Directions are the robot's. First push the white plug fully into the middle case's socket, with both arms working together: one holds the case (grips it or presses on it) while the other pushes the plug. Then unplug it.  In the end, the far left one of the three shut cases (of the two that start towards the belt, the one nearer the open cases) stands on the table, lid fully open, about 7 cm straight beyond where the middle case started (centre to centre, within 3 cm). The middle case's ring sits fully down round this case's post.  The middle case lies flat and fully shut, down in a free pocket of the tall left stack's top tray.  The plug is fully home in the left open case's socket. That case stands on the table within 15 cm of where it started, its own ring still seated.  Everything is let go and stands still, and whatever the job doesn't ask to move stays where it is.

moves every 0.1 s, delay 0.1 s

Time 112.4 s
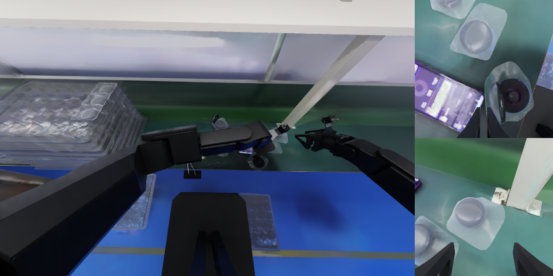C560 R613617324475565572595500532056e640555220 L562619308544588516532501405006e463578296

L504521493
L505522487
L505518484
L507514482
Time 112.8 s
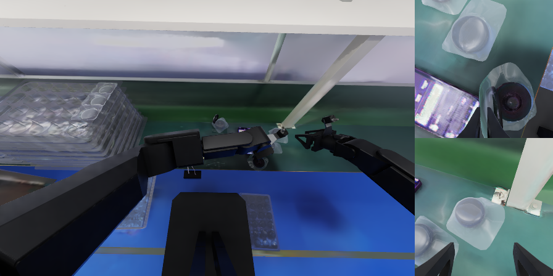C560 R613617324475565572595500532056e640555220 L564625306544588516532501405006e465580294

L507514480
L506518479
L504520480
L504517484
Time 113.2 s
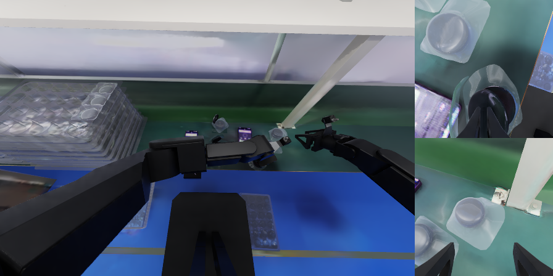C560 R613617324475565572595500532056e640555220 L567629300544588516532501405006e468583291

L504516487
L502514490
L500512492
L500509495
